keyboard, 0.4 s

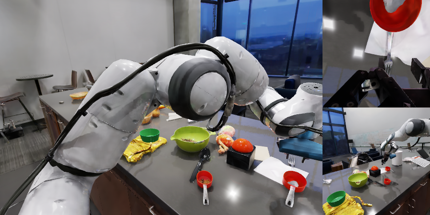R 504 447 601, 24 91 34, -82 0 57, 47. Camera 537, -2 32 95, 100 6 0

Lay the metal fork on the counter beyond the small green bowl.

> x1
